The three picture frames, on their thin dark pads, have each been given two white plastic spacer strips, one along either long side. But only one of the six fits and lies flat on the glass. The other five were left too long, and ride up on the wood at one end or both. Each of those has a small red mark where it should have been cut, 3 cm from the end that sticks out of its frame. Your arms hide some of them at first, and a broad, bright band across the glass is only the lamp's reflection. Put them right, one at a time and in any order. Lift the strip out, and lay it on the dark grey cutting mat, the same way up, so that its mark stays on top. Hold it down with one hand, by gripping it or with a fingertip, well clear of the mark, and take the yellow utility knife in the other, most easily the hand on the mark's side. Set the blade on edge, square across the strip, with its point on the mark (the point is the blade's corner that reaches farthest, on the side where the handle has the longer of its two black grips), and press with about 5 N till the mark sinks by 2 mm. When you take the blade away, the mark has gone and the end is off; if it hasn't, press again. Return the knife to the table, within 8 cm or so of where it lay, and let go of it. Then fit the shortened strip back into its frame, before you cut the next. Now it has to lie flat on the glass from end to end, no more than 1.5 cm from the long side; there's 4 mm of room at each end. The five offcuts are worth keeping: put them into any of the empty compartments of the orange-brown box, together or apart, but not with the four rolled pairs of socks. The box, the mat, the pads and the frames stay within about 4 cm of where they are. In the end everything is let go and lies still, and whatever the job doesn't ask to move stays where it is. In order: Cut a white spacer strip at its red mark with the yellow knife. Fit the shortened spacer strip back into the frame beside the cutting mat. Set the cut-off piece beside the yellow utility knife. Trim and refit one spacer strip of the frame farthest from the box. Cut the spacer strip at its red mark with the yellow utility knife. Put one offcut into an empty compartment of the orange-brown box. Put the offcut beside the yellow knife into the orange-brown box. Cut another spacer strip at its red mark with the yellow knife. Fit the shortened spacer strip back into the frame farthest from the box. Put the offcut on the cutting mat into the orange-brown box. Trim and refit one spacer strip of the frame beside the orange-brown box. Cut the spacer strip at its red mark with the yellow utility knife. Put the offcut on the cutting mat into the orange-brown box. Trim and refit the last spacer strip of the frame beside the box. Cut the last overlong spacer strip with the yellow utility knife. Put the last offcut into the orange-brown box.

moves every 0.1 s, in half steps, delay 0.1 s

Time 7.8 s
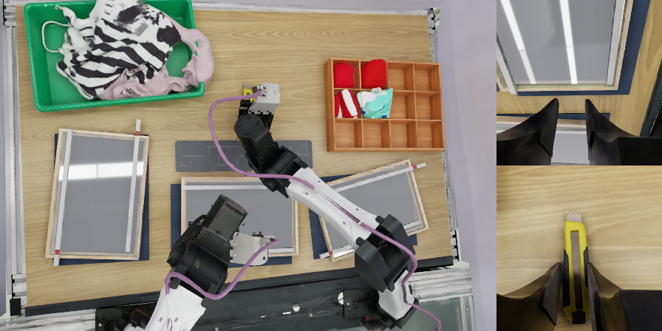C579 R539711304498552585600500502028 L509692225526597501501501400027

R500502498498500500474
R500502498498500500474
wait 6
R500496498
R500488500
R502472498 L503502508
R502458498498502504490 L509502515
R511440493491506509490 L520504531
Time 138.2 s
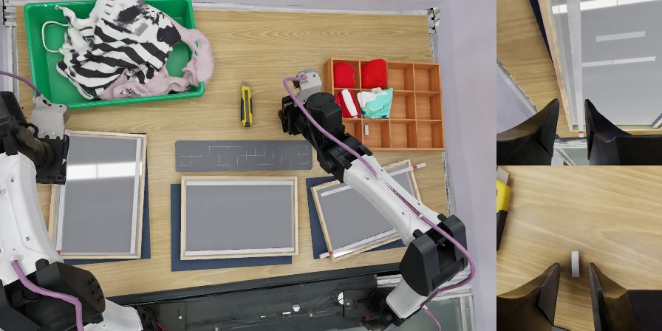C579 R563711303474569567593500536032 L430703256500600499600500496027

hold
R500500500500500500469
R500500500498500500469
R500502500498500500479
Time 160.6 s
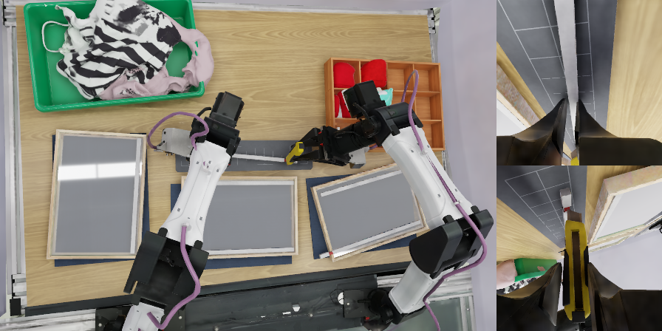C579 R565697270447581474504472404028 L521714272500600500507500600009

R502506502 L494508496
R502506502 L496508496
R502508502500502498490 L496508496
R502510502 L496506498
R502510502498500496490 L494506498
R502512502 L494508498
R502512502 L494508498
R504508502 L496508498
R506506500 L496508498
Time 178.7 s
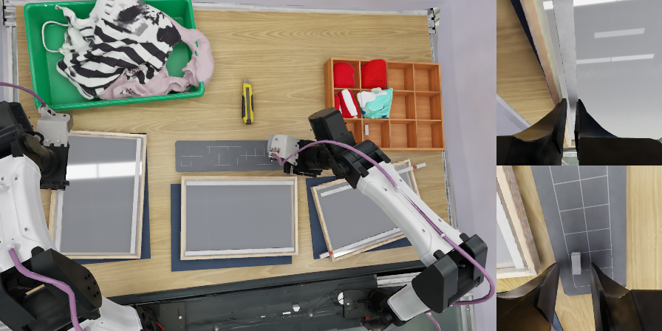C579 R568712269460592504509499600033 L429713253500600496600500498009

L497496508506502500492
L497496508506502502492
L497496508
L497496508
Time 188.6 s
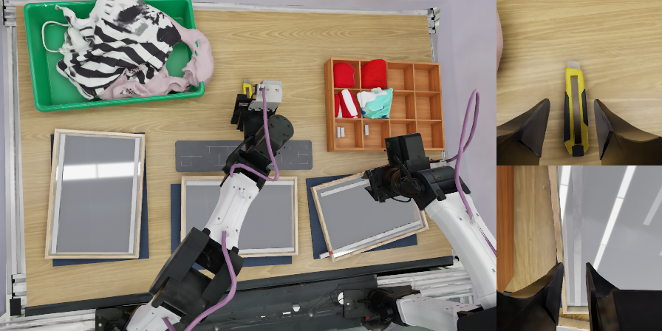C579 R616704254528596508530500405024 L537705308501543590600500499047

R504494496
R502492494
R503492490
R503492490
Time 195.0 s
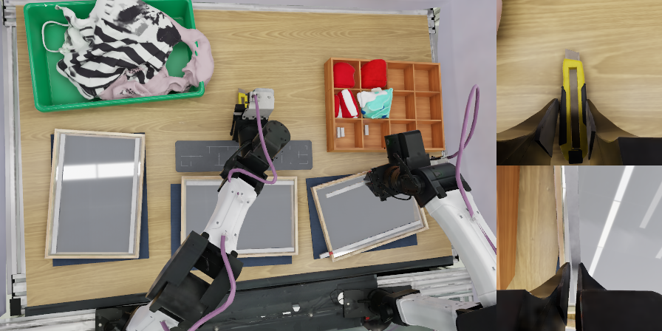C579 R616701255529595509536498407009 L533710299498553584600498504028

R429430513502406506492 L430400433480464418490
R425442513500396506492 L433414427474456410490
R421454515499390508492 L437424426468452408490
R417466516499386510492 L449432430464448405490
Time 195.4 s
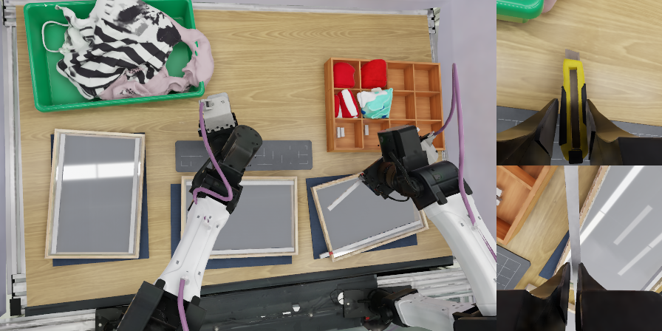C579 R607692258525595519570496429009 L520701287500566575592470526028

R414476520497384510492 L454438435462446405490
R408486526499384510492 L460440443462442407490
R400490531499384512492 L465442452462440407490
R398492533501382512492 L471440462462440411490
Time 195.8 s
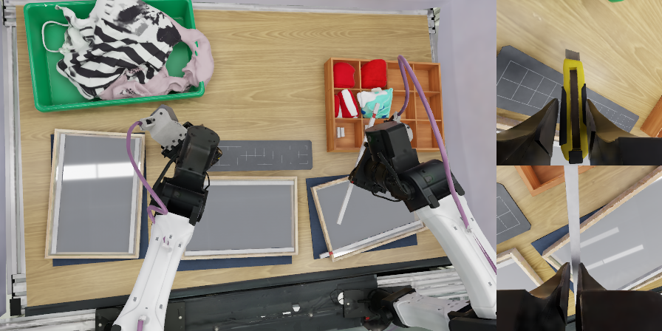C579 R598690259514596524596493472009 L509697277508579560562448559028

R399490535503382514492 L474440472462438411490
R401490533503382514492 L473436482464440417490
R401490533503382516492 L474428492469444424490
R402490531503382516492 L480420505478452436490
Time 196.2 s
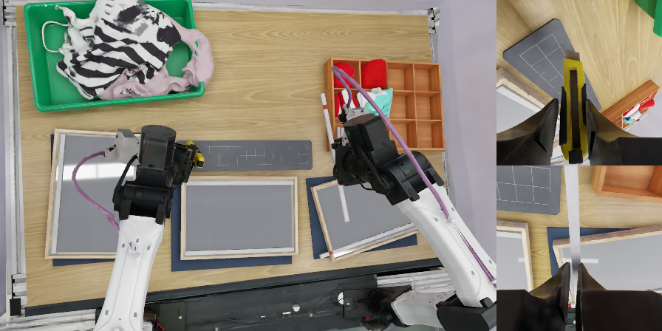C579 R587690262500597523597494524009 L501696271520588544518453586028

R400490527503380516492 L485414517490460445490
R400492521501380514492 L493418522499474460490
R399494517499380514492 L494426524504484470490
R397504517499382512492 L500434524511492481490
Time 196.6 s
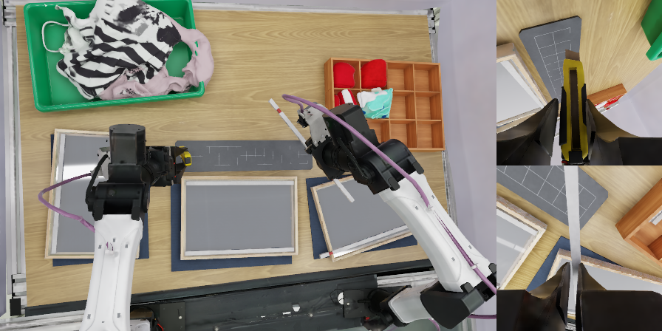C579 R576690267488597519572495570009 L496692269529588537489465593028

R397514513497382512492 L504440524515498485490
R397532509497394512492 L506448524517500489490
R397544509497404514492 L506448524517500491490
R407556506497422514492 L504450526519500493490
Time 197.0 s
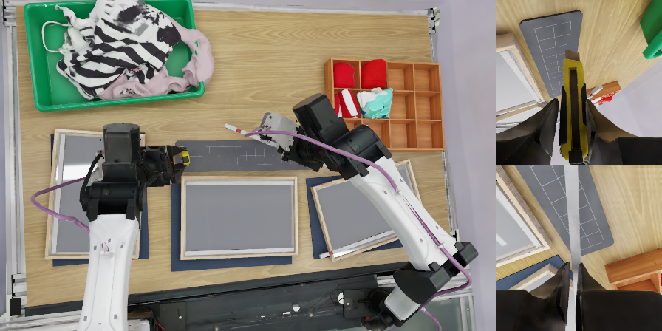C579 R564695271482598509529497596009 L496690269532588536485468593028

R415560506497438516492 L504450526519500493490
R430554503497458518492 L508454523519504493490
R435546506501472520492 L513462517516504495490
R443532506503484520492 L530480508512510497490
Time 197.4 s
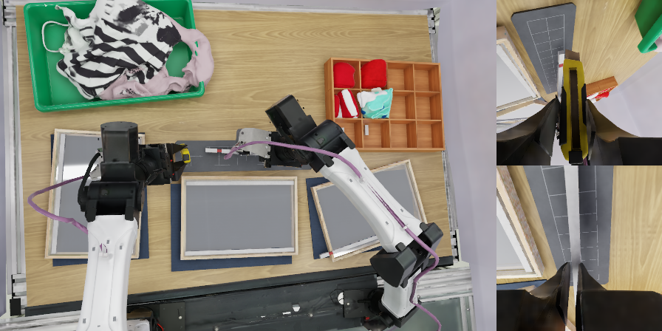C579 R557706272483599500503501600009 L497687271534586538484465592028

R449526507504488522492 L544498499508514499490
R456524499501490520492 L559516492508518501490
R462526495499492518492 L569528487506520500490
R464518496497492516492 L563542484504520500490
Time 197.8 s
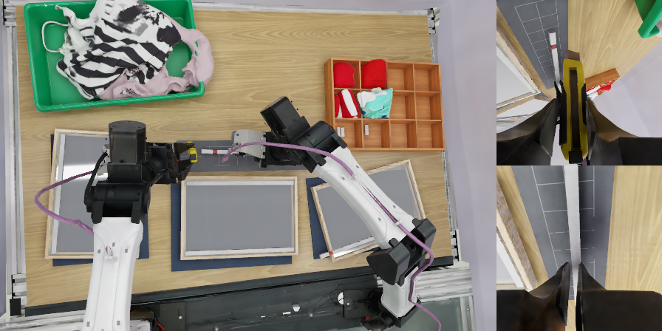C579 R555710273481598501500499600009 L502686271537584540489462592028

R466520492497492514492 L553552482500516500490
R469520490495492514492 L535552488500510500490
R471522490495494514492 L523554492500508500490
R471522488495494514492 L512550495
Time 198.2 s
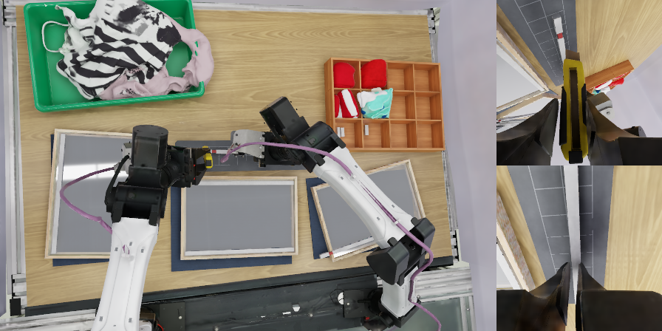C579 R555711273480598502500498600009 L509689269540583539495460591028

R473520488495494512492 L508546497
R473518488495494512492 L508538495
R473514488495494512492 L509534493
R473514488495494512492 L509534491494504502490
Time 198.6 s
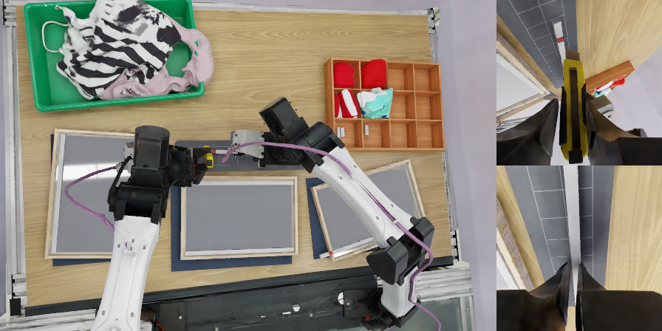C579 R554712273480598502500498600009 L510691270541582539495459591028

R473514488495494512492 L509534491494504502490
R475512488495494512492 L509534489494504502490
R479508491495494508492 L507530490494502502490
R481508491495494508492 L503518492
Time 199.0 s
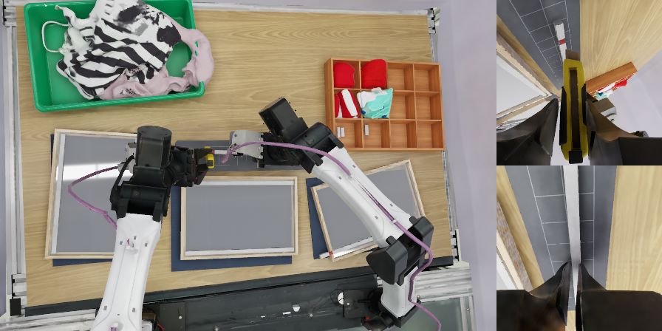C579 R554713273479598501499499600009 L510694269541583538496460592028

R481508491495494508492 L500506500
R481508491495494508492
R481508491495494508492
R481508491495494508492
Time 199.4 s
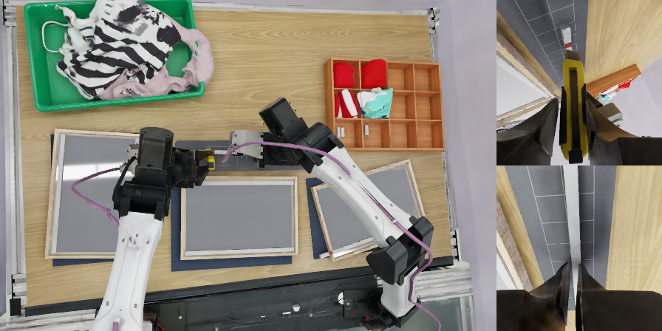C579 R554713273479598501499499600009 L511695268541583537497461592028

R481508491495494508492
R481508491495494508492
R481508491495494508492 L506500504500502500490
R481508491495494508492 L511500509
R481508491495494508492 L517500513500504500490
R481508491495494508492 L519496517502506500490
R481508491495494508492 L517488521504504500490
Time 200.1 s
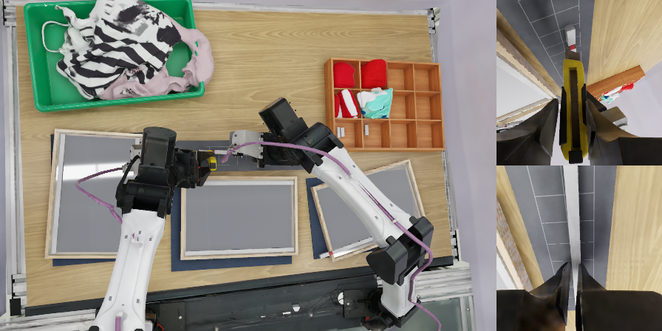C579 R554713273479598501499499600009 L512697268541584534498463593028

R481508491495494508492 L510478523508502501490
R481508491495494508492 L506474522508502499490
R481508491495494508492 L503478520506500500490
R481508491495494508492 L501482520
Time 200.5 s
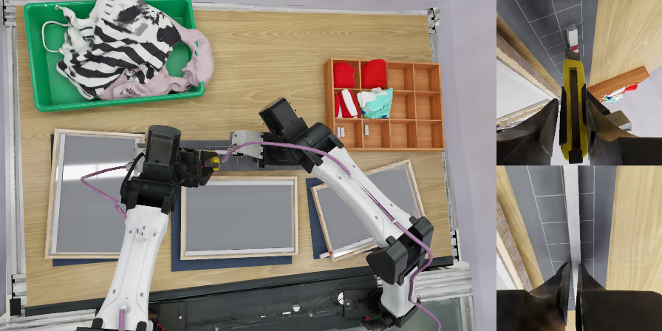C579 R554713273479598501499499600009 L514698268542585533500464593028

R481508491495494508492 L501486518
R481508491495494508492 L501492516502500500490
R481508491495494508492 L501494516
R481508491495494508492 L501496516
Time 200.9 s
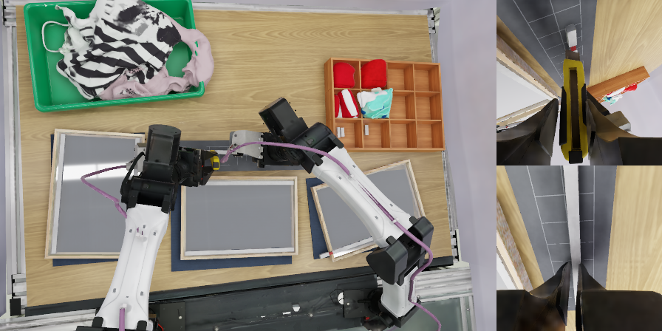C579 R554713273479598501499499600009 L514699268542585533500464593028

R481508489495494508492 L501490518
R481508491495496508492 L501488518
R481508491495494508492 L501488518
R481508491495494508492 L501488518
R481508491495496508492 L501488518
R481508491495496508492 L501488516
R481508491495494508492 L501488516
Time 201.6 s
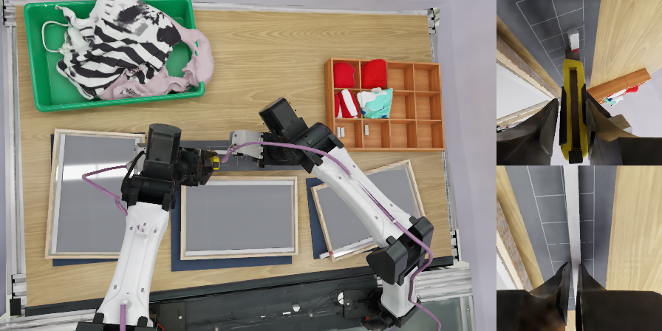C579 R554713273479598501499499600009 L514699268542585532500465594028

R481508491495494508492 L501488516
R481508491495494508492 L501488514
R481506491495496508492 L501490514506500500490
R481506491495496508492 L501490514506500500490
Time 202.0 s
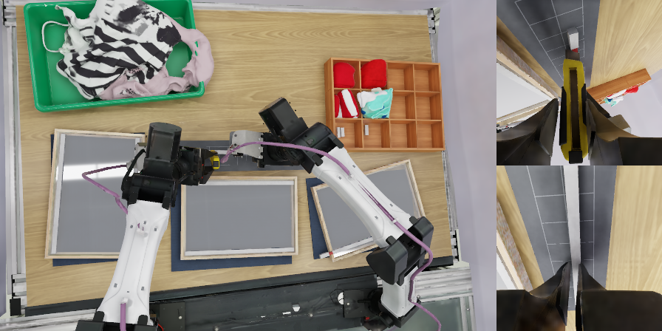C579 R554713273479598501499499600009 L514699269542585531500466594028

R481508491495494508492 L499492510
R481508491495494508492 L498496506
R481508491495494508492
R481508489495494508492
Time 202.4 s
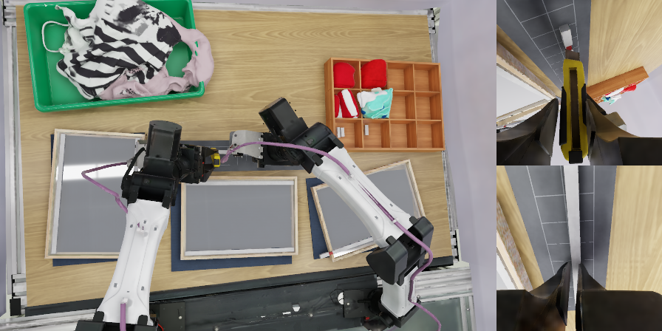C579 R554713273479598501499499600009 L514698270542585532500464593028

R481508491495496508492 L500492504504500500490
R481508491495496508492 L500486504506500500490
R481508489495494508492 L500486502
R481508489495494508492 L500486502
R481508489495494508492 L500486504
R481508489495494508492 L500486506
R481508489495496508492 L500486506
R481508489495496508492 L500486506
R481508489495496508492 L500490504
R481508489495496508492 L500492504
R481508489495496508492 L498498498500500500490
R481508489495496508492 L497510482490500499490
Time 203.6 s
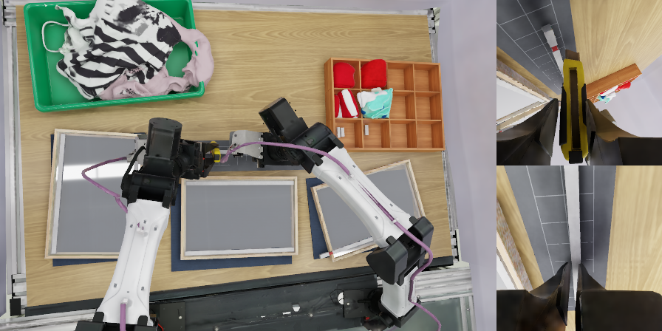C579 R554713273479598501499499600009 L514696273542583538499458591028

R481508489495496508493 L498514474486500501490
R481508491495496508493 L500516472484500501490
R481508489495496508492 L500516470484502501490
R481508489495496508492 L498516470484500501490
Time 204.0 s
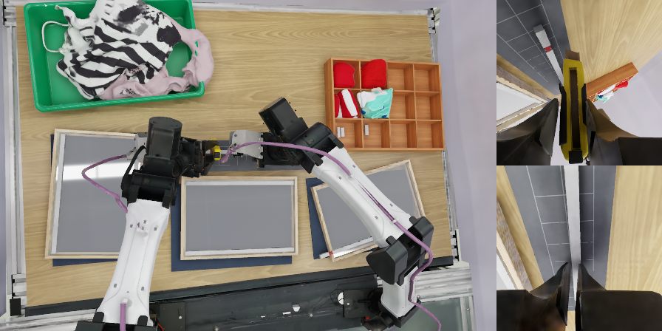C579 R554713273479598501499499600009 L514696274541582540499457590028

R481508489495496508493 L498518470484500499490
R481508489495496508492 L498518468484500501490
R481508489495496508492 L498518468484500499490
R481508489495496508493 L498518470484500499490
R481508489495496508492 L498516474486500499490
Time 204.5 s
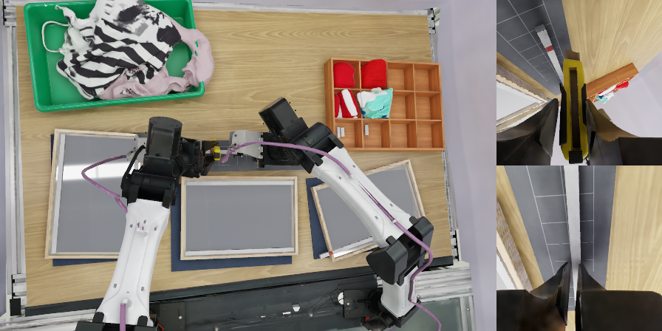C579 R554713273479598501499499600009 L514696274541583539499458591028

R481508489495496508492 L500512478490500499490
R481508491495496508493 L503508484492502499490
R481508489495496508493 L503506488
R481508491495496508492 L501504492
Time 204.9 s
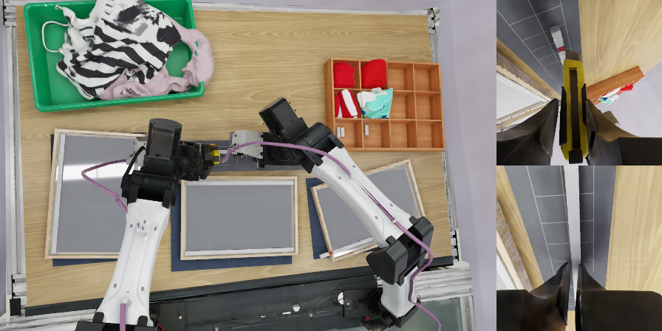C579 R554713273479598501499499600009 L514697271541584535500462593028

R481508489495496508493
R481508489495496508493
R481508489495496508493
R481508491495496508492
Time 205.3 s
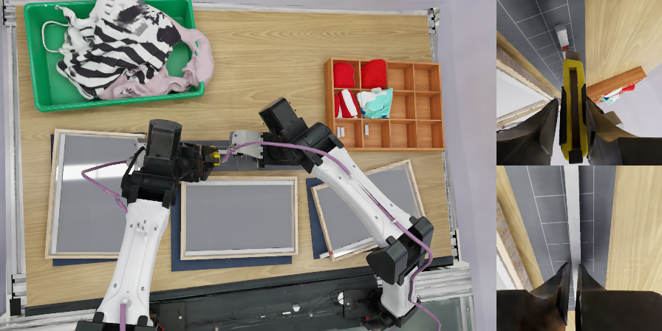C579 R554713273479598501499499600009 L514697271541585533500464593028

R481508489495496508492
R481508489495496508493
R481508489495496508493 L500502502
R481508489495496508493 L500504500
R481508489495496508493 L498506500
R481508489495496508493 L498506500
R481508489495496508493 L498508500500500502490
R481508489495496508493 L498508500
R481508489495496508492 L498508500
R481508489495496508493 L496508500
R481508489495496508493 L498508500
R481508489495496508493 L498508500
R481508489495496508493 L498508500
R481508489495496508493 L496508500
R481508489495496508493 L496508500
R481508489495496508493 L498508500
R481508491495496508493 L498506500
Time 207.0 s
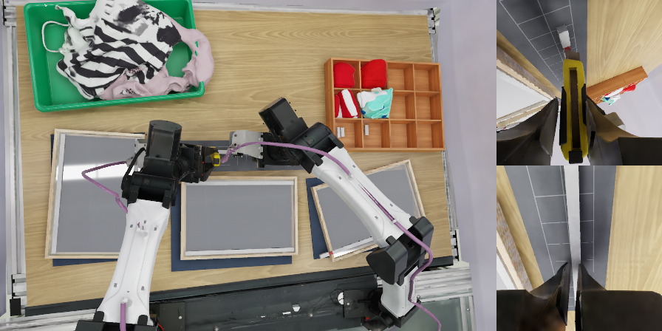C579 R554713273479598501499499600009 L514698270542585533500463593028

R481508489495496508493 L498506500
R481508489495496508493 L496506500
R481508491495496508493 L498506500
R481508489495496508493 L498504500
R481508489495496508493 L498504500
R481508491495496508493 L498504500
R481508489495496508493 L498504500
R481508491495496508493
R481508491495496508493
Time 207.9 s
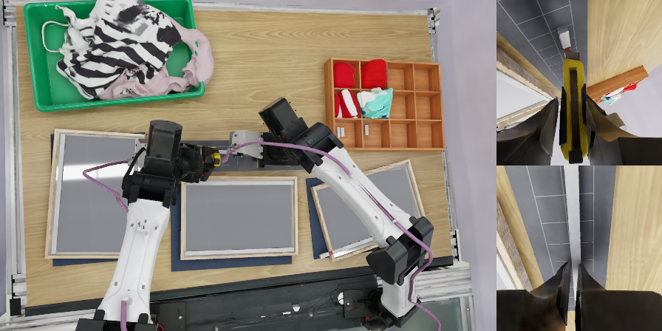C579 R554713273479598501499499600009 L514698270542584533500463593028

R481508489495496508493 L496502498
R481508491495496508493 L496502500
R481508489495496508493 L496502500
R481508489495496508493 L496502500
R481508489495496508493 L496502500
R481508489495496508493 L496502498
R481508489495496508493 L496502500
R481506491495496508493 L496502500
R481508489495496508493
R481508491495496508493
R481506491495496508493
R481506491495496508493 L498494502
R481508489495496508493 L500486504504498500490
R481506491495496508493 L500476504506498498490
R481508489495496508493 L502466506510498499490
R481508489495496508493 L502458506512500499490
R481508489495496508493 L501452508514500497490
R481508489495496508493 L504452506514500497490
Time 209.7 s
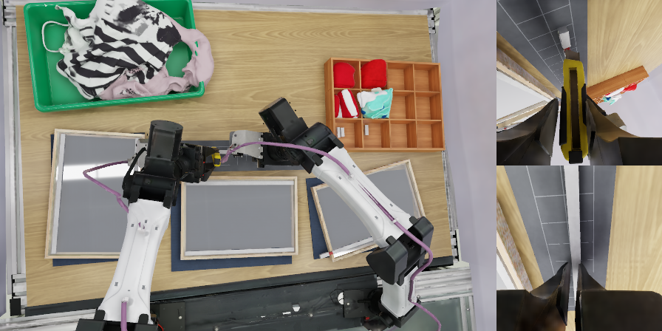C579 R554713273478598501499499600009 L514698270541585533500463593028

R481508489495496508493 L508454507512500495490
R481508489495496508493 L512452507513502493490
R481506489495496508493 L514452507513502491490
R481508489495496508493 L514452507513504491490
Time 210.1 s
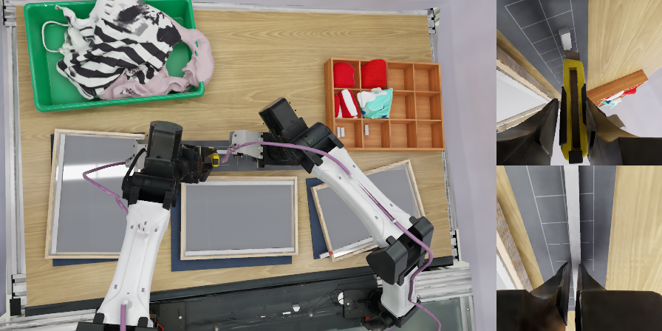C579 R554713273478598501499499600009 L513698270539586534500463593028

R481508489495496508493 L514452507513504491490
R481508489495496508493 L514454507513504491490
R481506491495496508493 L515458509511504489490
R481506489495496508493 L516470507509504491490
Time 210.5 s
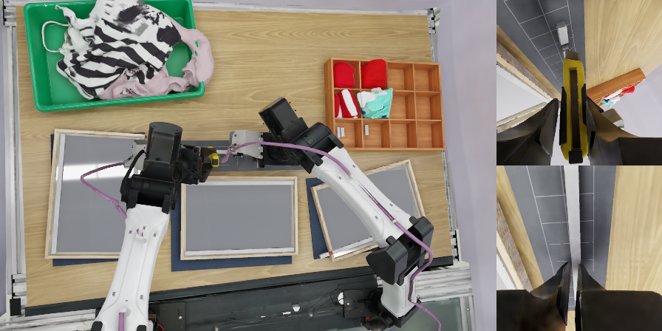C579 R554713273478598501499499600009 L513696270538585536500461592028

R481508489495496508493 L514482507505504490490
R481508491495496508493 L511490509504502494490
R481508489495496508493 L507490511504502496490
R481508489495496508493 L505494510
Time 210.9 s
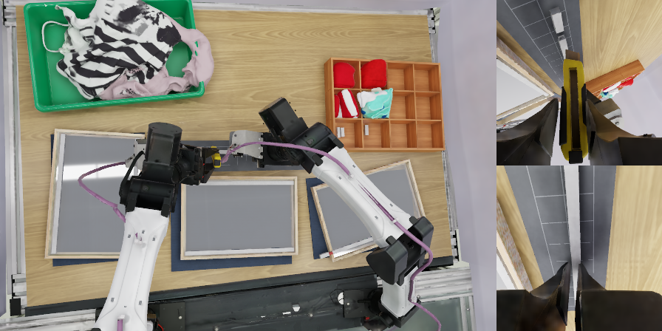C579 R554713273478598501499499600009 L514693270542583536500460592028

R481508489495496508493 L501496508
R481508491495496508493 L502500506
R481506491495496508493
R481508489495496508493 L500504500
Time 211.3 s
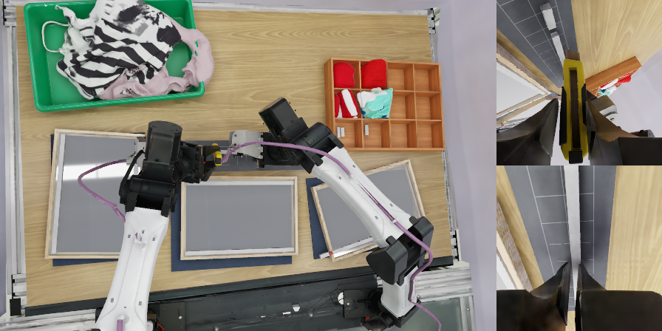C579 R554713273478598501499499600009 L514692271543582538500458591028

R481508491495496508493 L498504500
R481506491495496508493 L498506500
R481508489495496508493 L498506500
R481508489495496508493 L500506498
R481508491495496508493 L500506498
R481506491495496508493 L498506498
R481508491495496508493 L498506500
R481508489495496508493 L498506500
R481500489495496508493 L492502499498496500490
R481494489495496508493 L484498501
R481476489495496508493 L466490502496490500490
R483458489495496508493 L450480503496486500490
R493432487495494508493 L432468501498482504490
R507408492499496508492 L426458499500484506490
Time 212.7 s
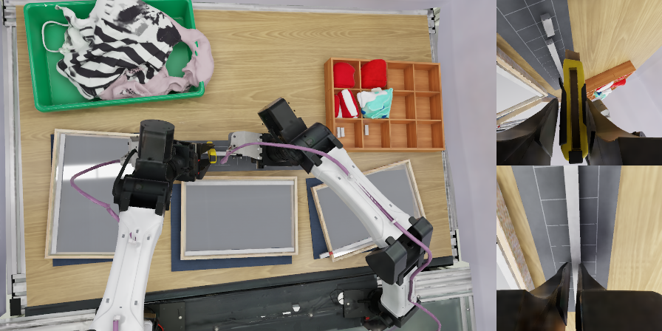C579 R552712272477597499498500600009 L510692272541583539496459591028

R543400491502494506492 L438456496509494515490
R573394487502494506492 L450456495518504523490
R608392481505490508492 L478472493529524540490
R635394483507490511492 L496484494537536551490
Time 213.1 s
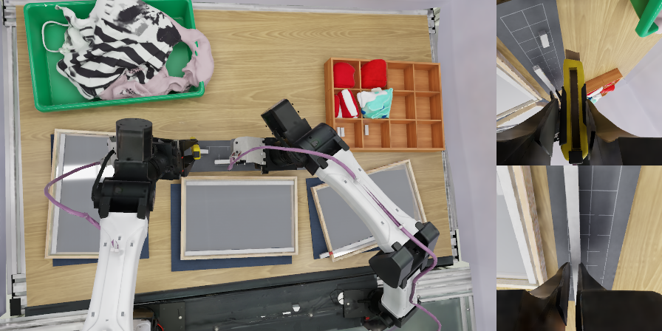C579 R555707268477597494492504600009 L502688274535583544494455589028

R654414480509488513492 L514498499544550563490
R654432482511484515492 L530506504551558572490
R650452478509480515492 L533516512555560578490
R644458482511478515492 L531520518557560582490
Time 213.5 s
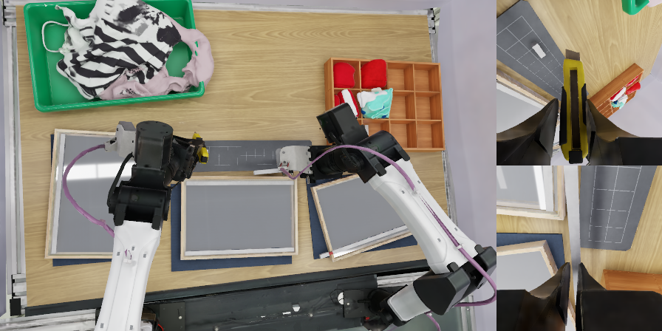C579 R579699263475596491488506599009 L506687274525582552528442577028

R639464483513478515492 L530514536558556584490
R642468480513478515492 L529510550562554586490
R632478477511478513492 L534512566560550588490
R620486476511480511492 L537520577558544590490
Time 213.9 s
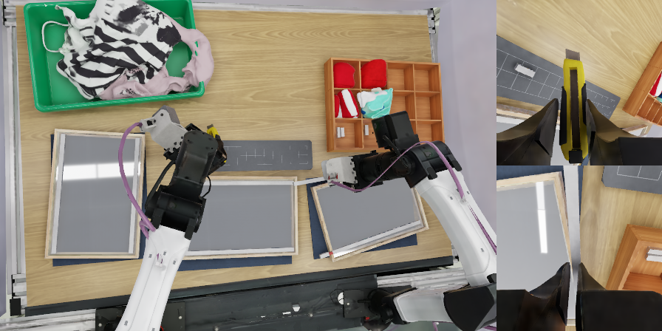C579 R602699259470595490481504598009 L515688277517573567568443545028

R592500476508482507492 L542522589556538592490
R572508477508486507492 L549506604558536588490
R543508487508490505492 L558488622559530578490
R528506498510494505492 L561480630557524568490
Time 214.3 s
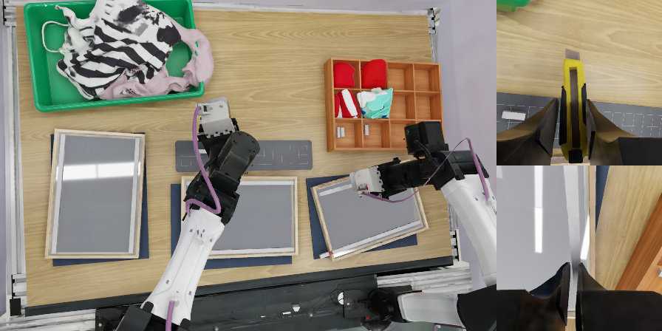C579 R616703255468594487474504596009 L525697287508563577594470515028

R516496507512498503492 L554492620548514555490
R509492509512500503492 L545510601539508545490
R510486507508502503492 L527524574528502530490
R510480505508504503492 L516532555521498519490
